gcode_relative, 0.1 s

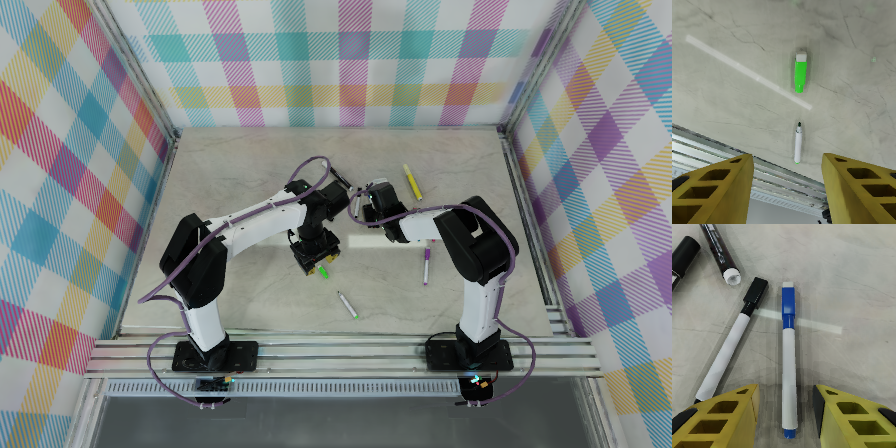R 414 -104 25, 68 15 -72, 23 -97 1, 33. L 202 51 107, -17 -10 -98, 56 -83 -1, 42. Camera -169 1 952, 50 1 -87, 0 -100 -1

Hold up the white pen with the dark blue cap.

T1 G91 G1 X0.5 Y0.1 Z-3.2 A-0.1 B0.2 C-0.1 S33.4
T2 G91 G1 X0.0 Y0.0 Z0.0 A0.0 B0.0 C0.0 S43.8
